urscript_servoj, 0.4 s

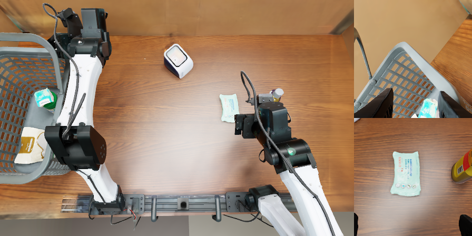R joints 10 54 50 -48 6 8, 267 -218 201, 63 0 -78, 0 -100 0, 92. L joints 0 114 111 -46 -68 2, 472 402 321, 26 93 -28, 58 -38 -72, 40. Camera 29 34 896, 33 -1 -95, -2 -100 0
servoj([0.1821, 0.9493, 0.8688, -0.8444, 0.1028, 0.1394]) # right
rq_move(16) # right
servoj([0.0034, 1.9931, 1.9386, -0.7973, -1.1874, 0.0402]) # left
rq_move(152) # left

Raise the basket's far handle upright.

rq_move(13) # right
servoj([0.0012, 2.0013, 1.9613, -0.7924, -1.1915, 0.0540]) # left
